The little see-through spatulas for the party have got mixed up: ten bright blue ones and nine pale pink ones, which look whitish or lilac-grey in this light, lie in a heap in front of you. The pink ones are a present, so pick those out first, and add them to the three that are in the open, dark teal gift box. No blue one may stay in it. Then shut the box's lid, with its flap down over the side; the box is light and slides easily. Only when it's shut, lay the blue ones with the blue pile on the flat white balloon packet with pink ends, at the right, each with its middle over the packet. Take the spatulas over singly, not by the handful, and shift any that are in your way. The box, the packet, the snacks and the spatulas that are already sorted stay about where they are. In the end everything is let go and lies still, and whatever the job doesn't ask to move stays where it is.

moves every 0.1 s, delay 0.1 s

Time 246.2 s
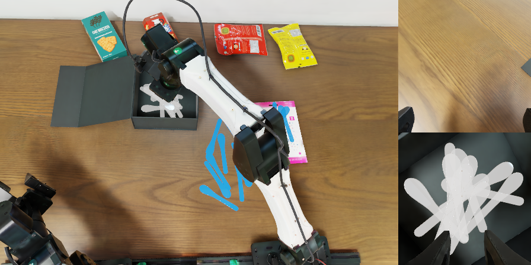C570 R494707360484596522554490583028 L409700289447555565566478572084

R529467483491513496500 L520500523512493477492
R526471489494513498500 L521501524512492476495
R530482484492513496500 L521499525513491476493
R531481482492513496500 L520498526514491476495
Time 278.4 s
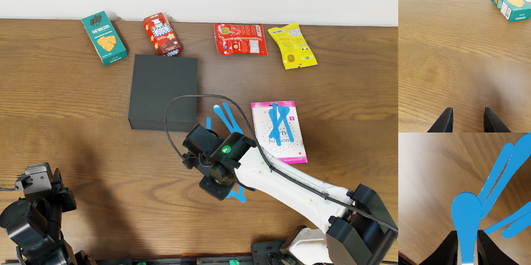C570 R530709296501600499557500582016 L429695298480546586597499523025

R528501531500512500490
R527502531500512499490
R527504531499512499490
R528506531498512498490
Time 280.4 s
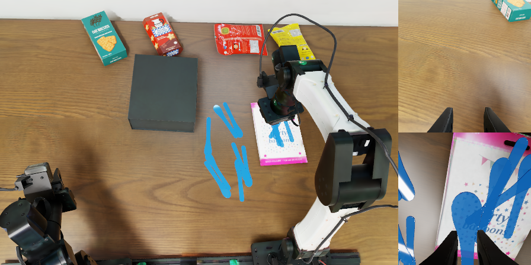C570 R567711341500600501595500532016 L429695298480546586597499523025

R505524499496506500490
R506524496495505500490
R506525494495505500490
R505525493495505500490
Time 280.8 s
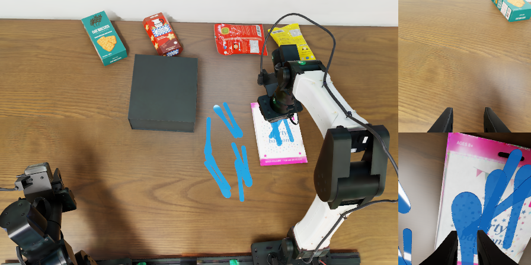C570 R567713343500600503596499529016 L429695298480546586597499523025

R504525490494504499490
R504526488493504499490
R504525487493503499514
R504523487493503499514
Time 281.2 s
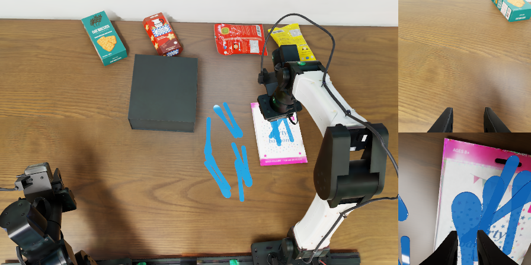C570 R567715344500600504596499528017 L429695298480546586597499523025

R504522487493503499512
R504521488493503499500
R504521488493503499500
R504521488493502499500
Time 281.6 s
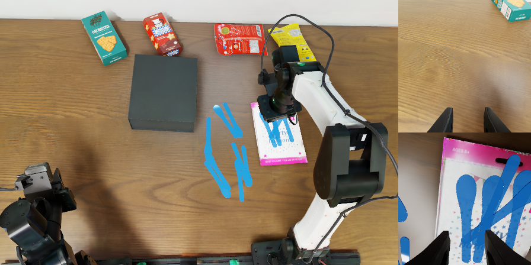C570 R567715344500600504596499527029 L429695298480546586597499523025

R504517490494502500500
R503509494497502500500
R501503498
hold
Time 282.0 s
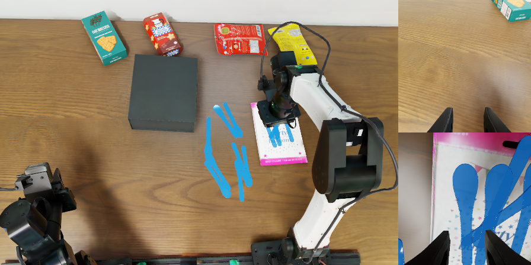C570 R568720341500600498597500525029 L429695298480546586597499523025

hold
hold
R499477499500498500500
R498454499
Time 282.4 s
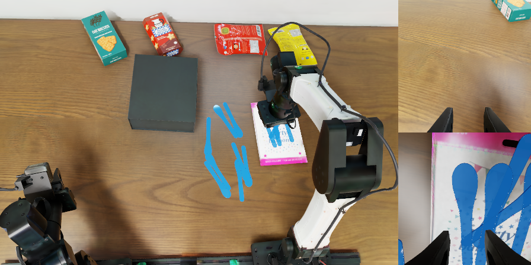C570 R569720340500600497597500525029 L429695298480546586597499523025

R490445502503497500500
R481443511510496501500
R471458504510496501500
R462473497508495501500
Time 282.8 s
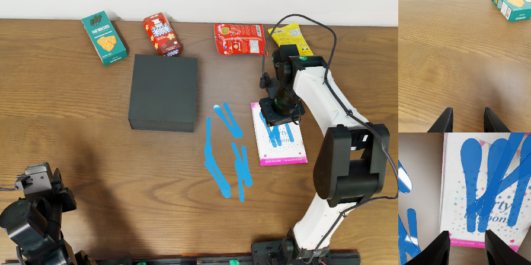C570 R567710337501600493597501526029 L429695298480546586597499523025

R459485491506496501500
R460492487504497501500
R462496483503498501500
R462498484503499501500
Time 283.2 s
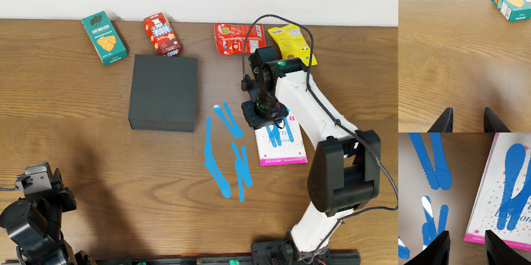C570 R555708334502600495595500532029 L429695298480546586597499523025

R465500485504499501500
R470501488504499501500
R477500489503500501500
R486501492503500501500
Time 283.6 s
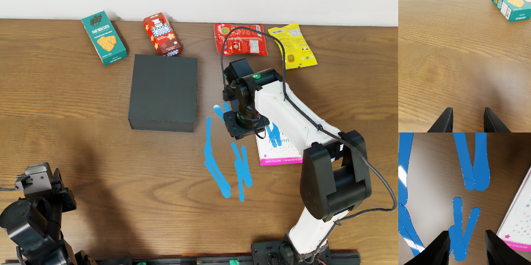C570 R544712329502600495594500534029 L429695298480546586597499523025

R493502493503500502500
R496502494503500501500
R497499495503499501500
R496497497503499502500
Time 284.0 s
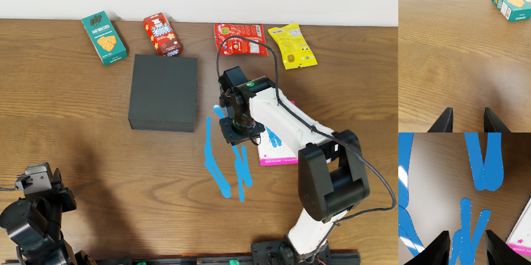C570 R543716327502600495595499532029 L429695298480546586597499523025

R496496497503499502500
R495496497504499502500
R496496498504498502500
R495494498503498502500
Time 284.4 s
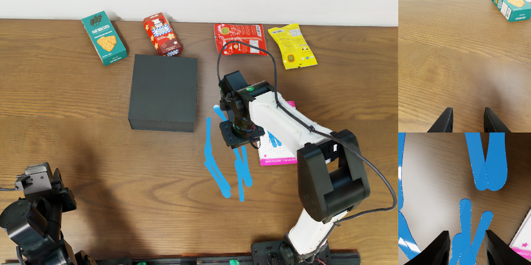C570 R544719326502600495595499532029 L429695298480546586597499523025

R495491499503498502500
R494490501503498502500
R494490501504498501500
R494490501504498501500
R494490501504498502500
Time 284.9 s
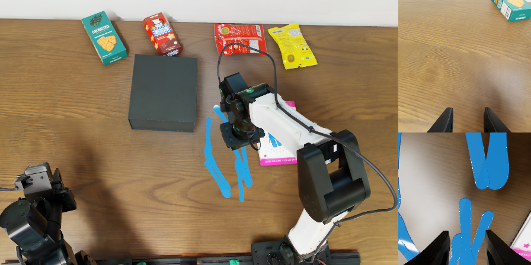C570 R544720325502600495595499532029 L429695298480546586597499523025

R495491501503499502500
R498495501
R499498500
hold
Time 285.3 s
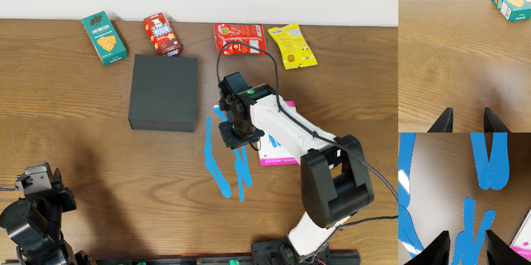C570 R543717325501600498594500533029 L429695298480546586597499523025

hold
R500513502500500500493
R500525504500500500493
R501533501
R503537496496500498500
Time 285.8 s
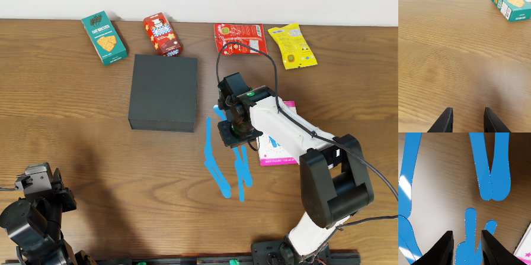C570 R542720328499600503594500533023 L429695298480546586597499523025

R505533493494500497500
R504526493495500497500
R503518495496500498500
R503514496496501498500
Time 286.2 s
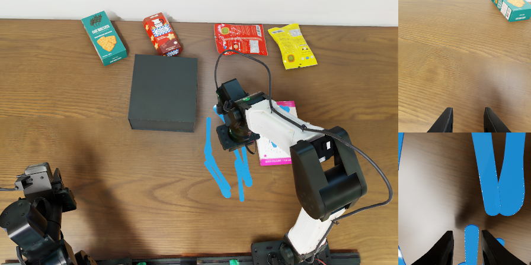C570 R542727327499600501594500533023 L429695298480546586597499523025

R503513496496500498500
R503512496497500499500
R503512496497500499500
R503511496496500498500
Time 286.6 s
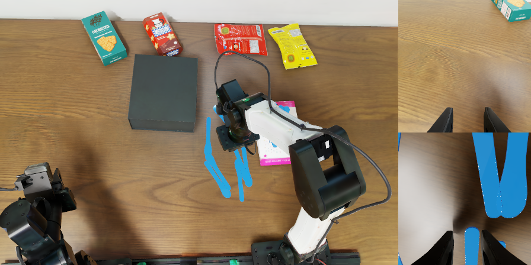C570 R542727327500600501594500533023 L429695298480546586597499523025

R503509497497500498478
R502506499498501499478
R502506499499500499490
R502506499498500499490
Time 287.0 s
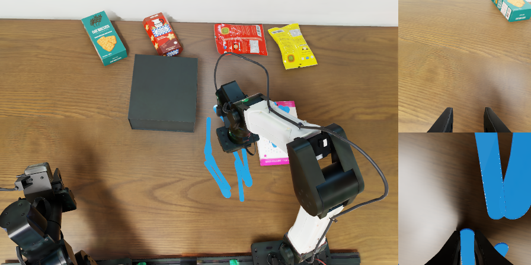C570 R542729326500600500594500533011 L429695298480546586597499523025

R501494500498500499490
R500483502
R499468505
R495455513504500502490
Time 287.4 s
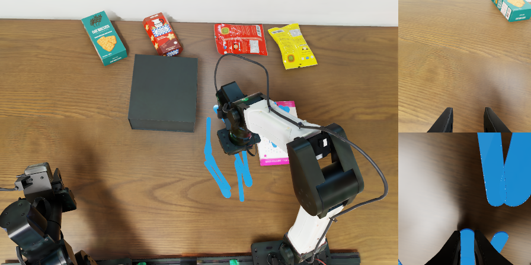C570 R543727324502600494594500533011 L429695298480546586597499523025

R494446515506500503490
R494440516508500504490
R493452517509500504490
R494468515509500504490
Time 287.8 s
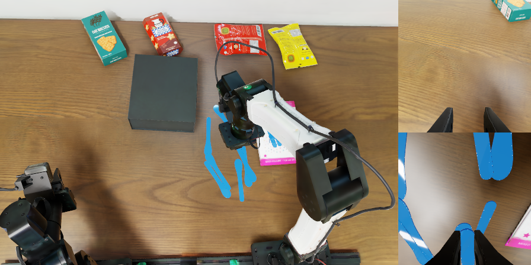C570 R543716324504600492594499533011 L429695298480546586597499523025

R496480511507500503490
R497483509505500503490
R497483508505500503490
R497483509506500502490
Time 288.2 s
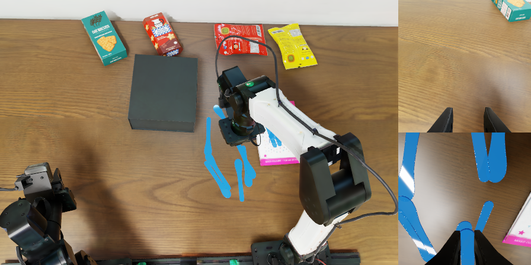C570 R543714325503600494594500533011 L429695298480546586597499523025

R497485508505500502490
R498489506504500502490
R500495503
hold
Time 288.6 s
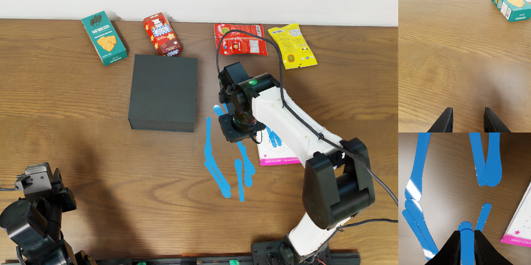C570 R542710327500600499594500533011 L429695298480546586597499523025

hold
hold
R511501507500501500490
R521502514
R530503521
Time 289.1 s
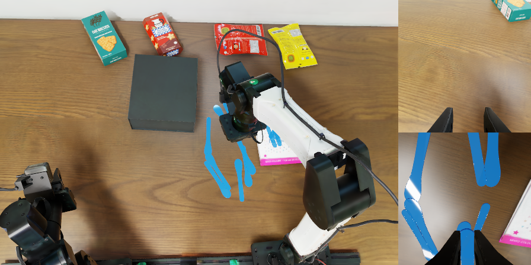C570 R543709328500600499594500533011 L429695298480546586597499523025

R533506522499501500490
R533510521498501499490
R533514520497500499490
R532515519496500499490
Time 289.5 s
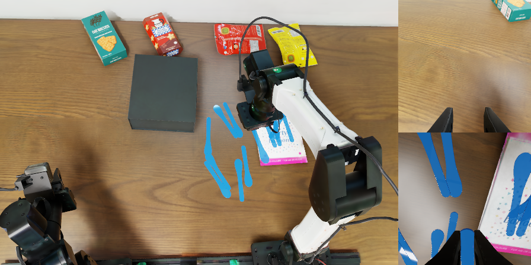C570 R554708336499600502596500529011 L429695298480546586597499523025

R533514519496500499490
R532514520496500499490
R533514519496500499490
R533516518496500499490
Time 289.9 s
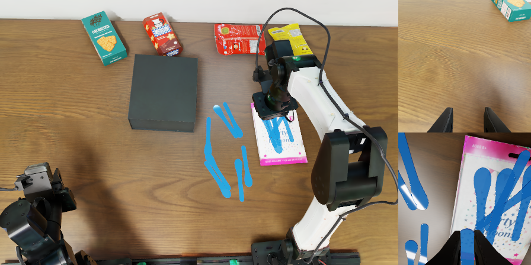C570 R564709344500600502596500527011 L429695298480546586597499523025

R533517518496500499490
R522517511496500499490
R519521508496500500490
R516524507496500500490
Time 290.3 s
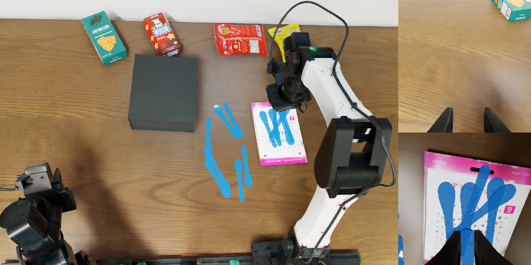C570 R573711349500600502597500526011 L429695298480546586597499523025

R518526507496501500490
R513522505497501500490
R508522503497500500490
R506522502
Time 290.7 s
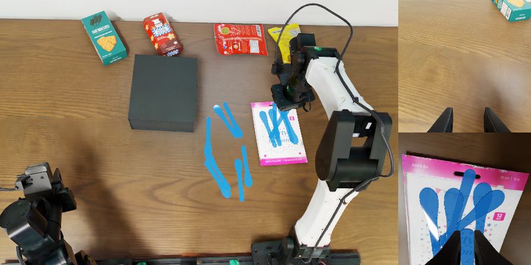C570 R577714351500600501597500526011 L429695298480546586597499523025

R505524501496501500490
R506525498495501500490
R505525497496501500490
R505525497496501500490
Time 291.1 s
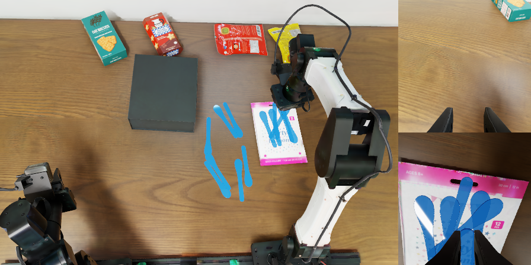C570 R577717353500600502597500526011 L429695298480546586597499523025

R505523494495501500490
R504525491494501500490
R504525491494501500490
R504525490494501500518
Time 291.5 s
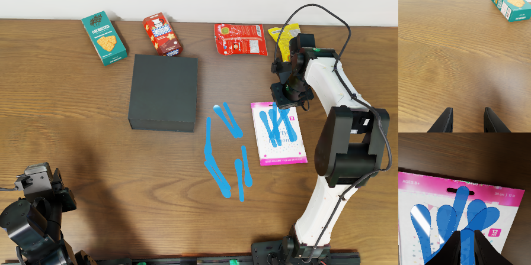C570 R578717355500600504597499526011 L429695298480546586597499523025

R504525488493501500518
R504524487492501500514
R504524486492501500500
R504524487492501500500
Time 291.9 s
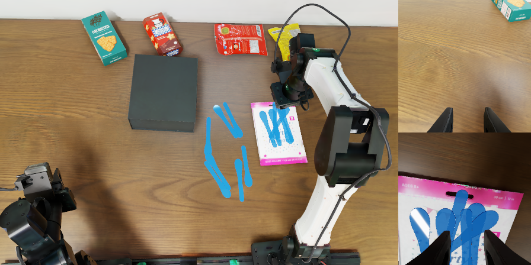C570 R578718355500600505597499526028 L429695298480546586597499523025

R504523487493501500500
R503519488494501500500
R502510493497501500500
R500503499
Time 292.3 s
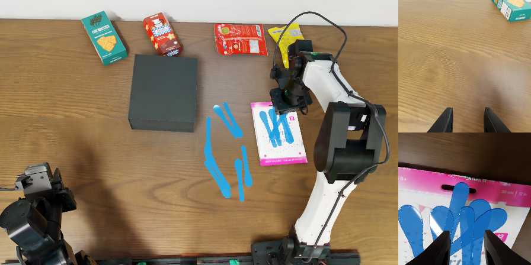C570 R579723352500600498597501525028 L429695298480546586597499523025

hold
hold
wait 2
R500477499
R499454498500502500500
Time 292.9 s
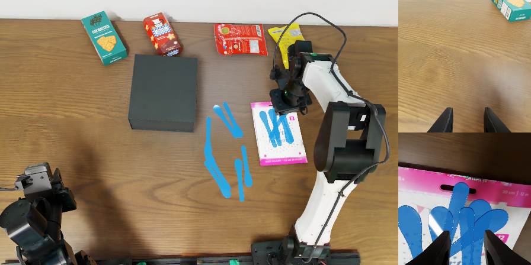C570 R579723351500600497597501525028 L429695298480546586597499523025

R495444498503503500500
R491440504509504499500
R485449493510504499500
R480460485509504500500
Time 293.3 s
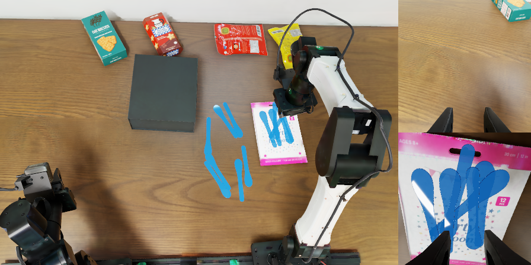C570 R578714346500600492598502522028 L429695298480546586597499523025

R474474474506504500500
R473485468504504500500
R474490468504504500500
R475489468504505500500
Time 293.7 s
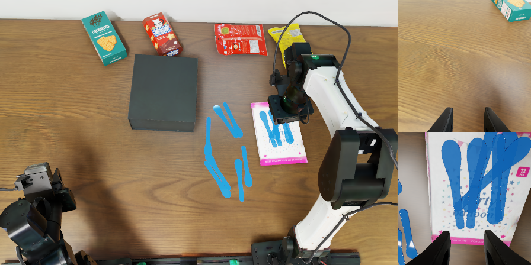C570 R572709337500600494598501519028 L429695298480546586597499523025

R475488468504505500500
R475489468505505500500
R475490468505505501500
R476491468504505501500
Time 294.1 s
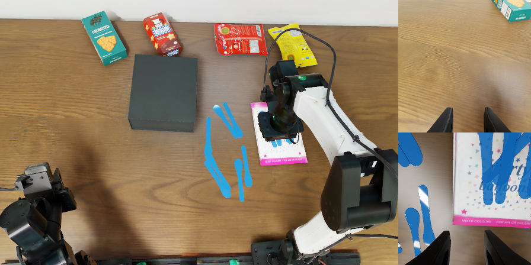C570 R564709325501600494599500516028 L429695298480546586597499523025

R475491468504506501500
R475492468504506501500
R475493468504506501500
R476493468504506501500
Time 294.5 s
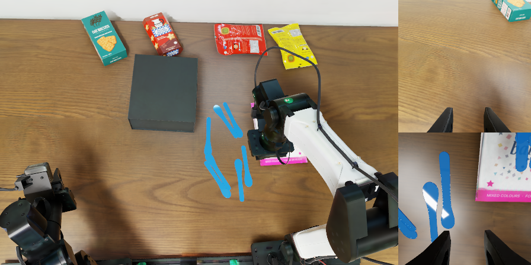C570 R557709313501600495599499513028 L429695298480546586597499523025

R476494468504506501500
R476495467504507501500
R483494479504506501500
R486498482503507502500
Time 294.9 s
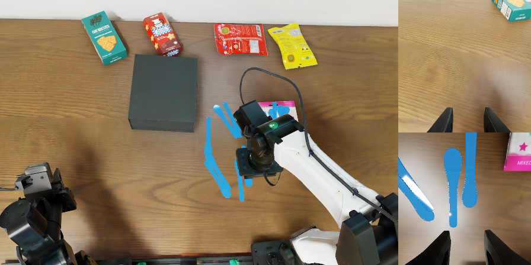C570 R550709302502600496599498510028 L429695298480546586597499523025

R487501483503506502500
R486501481503504501500
R491503487503503502500
R496505493503503502500
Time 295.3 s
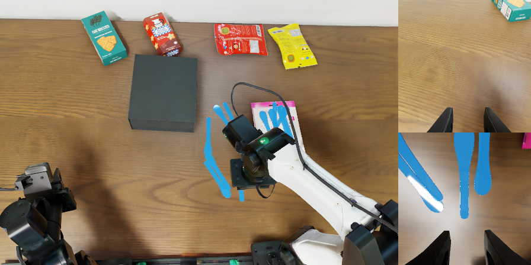C570 R547711296502600496600498507028 L429695298480546586597499523025

R499506494502502502500
R498504495
R498502496503500502500
R497501497503499502500
